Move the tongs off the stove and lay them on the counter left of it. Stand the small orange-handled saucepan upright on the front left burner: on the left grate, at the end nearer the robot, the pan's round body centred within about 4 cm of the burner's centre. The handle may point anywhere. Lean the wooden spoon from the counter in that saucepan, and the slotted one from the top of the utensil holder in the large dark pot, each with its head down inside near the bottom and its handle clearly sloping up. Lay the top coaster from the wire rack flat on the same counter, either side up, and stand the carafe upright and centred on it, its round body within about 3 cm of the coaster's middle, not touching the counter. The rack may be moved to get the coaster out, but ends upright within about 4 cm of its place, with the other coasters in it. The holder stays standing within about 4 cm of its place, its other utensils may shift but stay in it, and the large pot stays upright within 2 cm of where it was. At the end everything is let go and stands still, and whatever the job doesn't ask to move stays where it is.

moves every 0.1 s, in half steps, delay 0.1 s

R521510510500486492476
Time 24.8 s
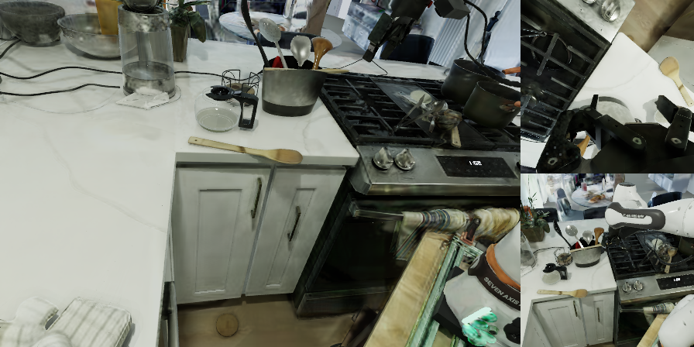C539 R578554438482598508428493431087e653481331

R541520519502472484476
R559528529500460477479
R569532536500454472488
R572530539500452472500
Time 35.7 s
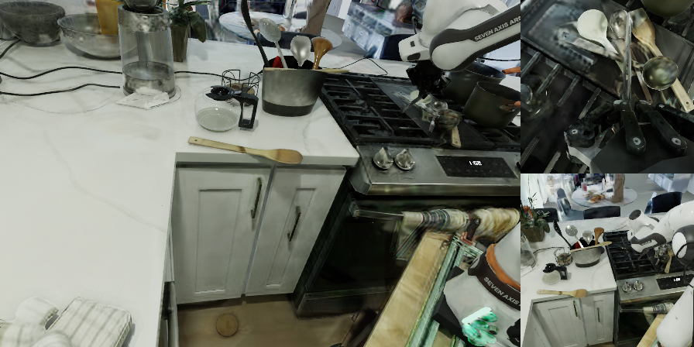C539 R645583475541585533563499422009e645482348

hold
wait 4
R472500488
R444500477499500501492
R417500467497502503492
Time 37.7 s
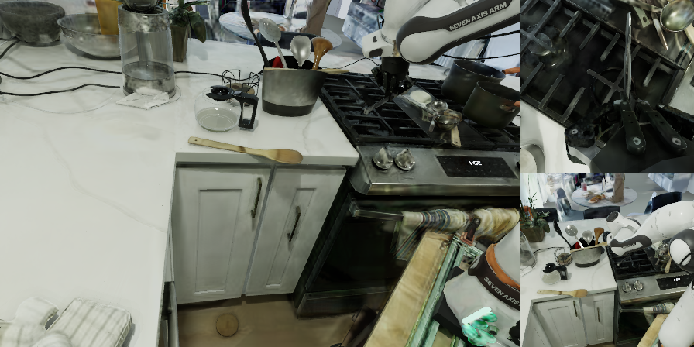C539 R610584462536589528563499423009e641482346

R440492467501508501492
R435494468500508500492
R432498468500510500492
R420498464499510501492
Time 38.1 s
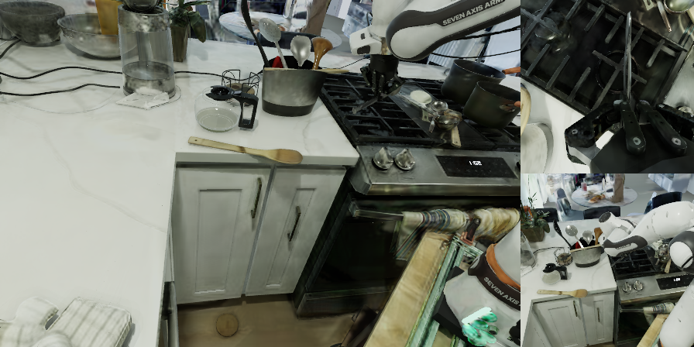C539 R599583457535590527563499422009e639482346

R435500474500510500492
R432502474500510500492
R430504474500510500492
R420506469499510501492
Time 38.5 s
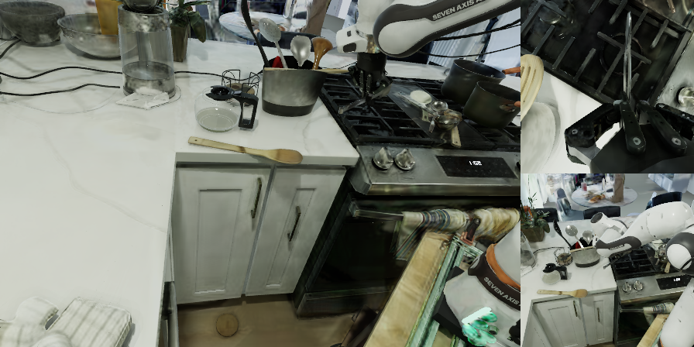C539 R588583452533591526562499421009e636482347

R438504477500510500492
R434506475500510500492
R431508475500510500492
R418510471500510500492
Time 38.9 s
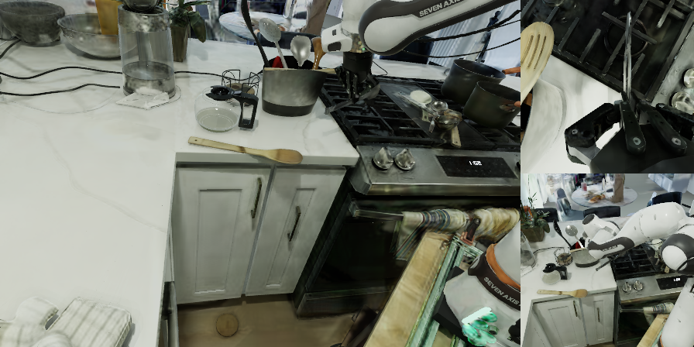C539 R578584448532592524561500421009e632483348

R437508478500510500492
R434514478500510500492
R429518479500510500492
R420522475499510499492
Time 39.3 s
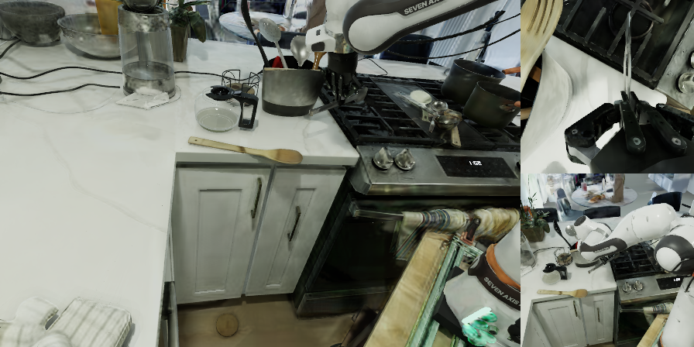C539 R567586445530593523560500420009e627484350

R435518480500508497492
R434526481500508497492
R432532482500510500492
R425540481500512500492
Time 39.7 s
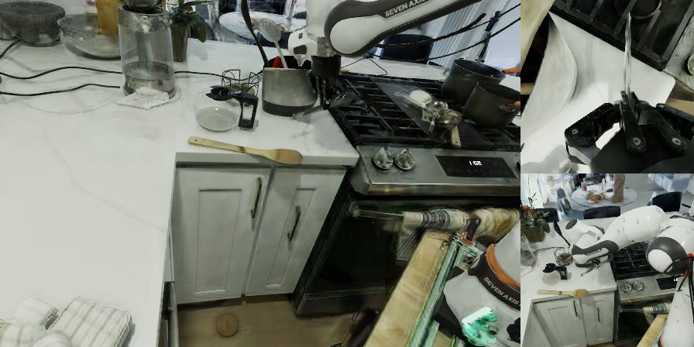C539 R555590441529593521560499420009e621487353

R441530485500510500492
R452542491501508499492
R463550494501508499492
R470554495503508500492
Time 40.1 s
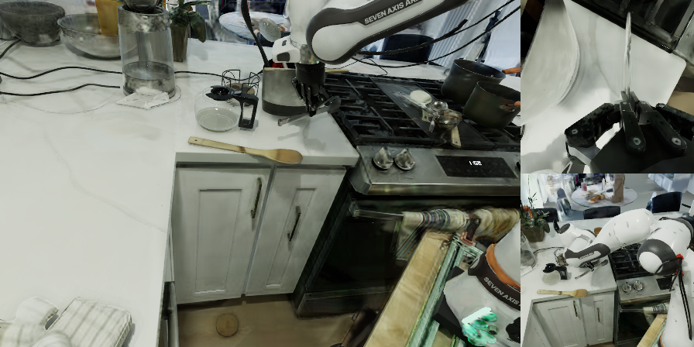C539 R549595439530594519559498419009e616489355

R472552497503508500492
R477536500504506501492
R482530501504506501492
R486526500504506501492
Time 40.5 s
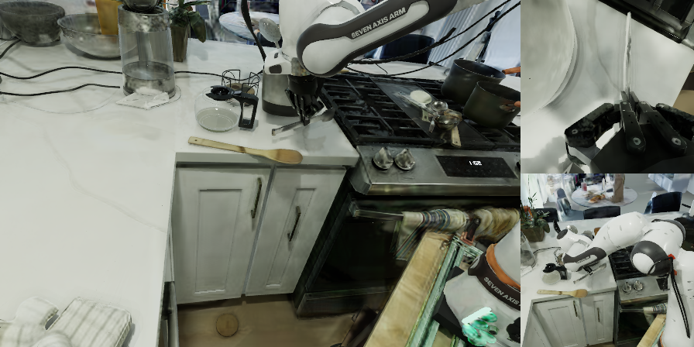C539 R547602438530593519558497419009e612491357

R489526500504506501492
R489526500504506501492
R492526500504506501492
R492526500504506501492
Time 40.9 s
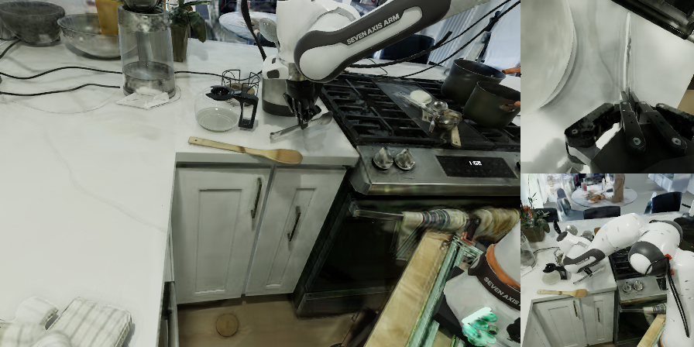C539 R546605438531593518558497419009e611492358

R493526499506506503492
R493522499506506503492
R496516499504504501492
R497510497504504501492
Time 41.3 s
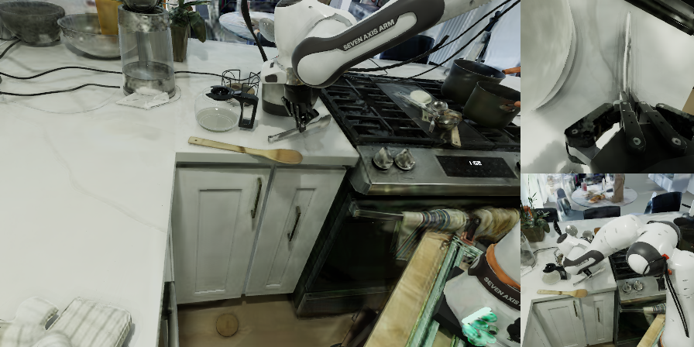C539 R546607439530593518558497418009e610493359

R497506497504504501492
R496506499504504501492
R496504499504504501492
R499506499
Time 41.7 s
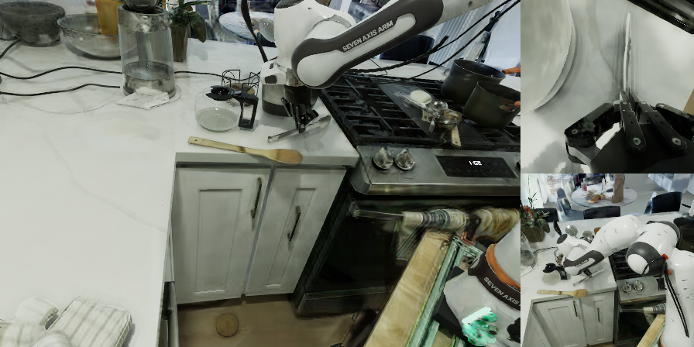C539 R545608438530594519557498418009e609493359

R500504497
R503504500
R503504500
R504504501
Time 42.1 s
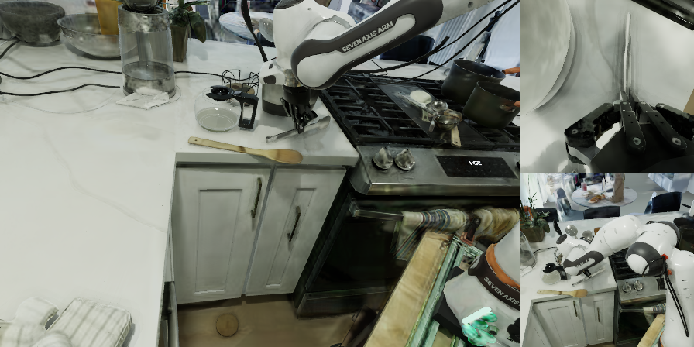C539 R545608438530593519556499417009e609493359

R504502501
R504502501
hold
hold
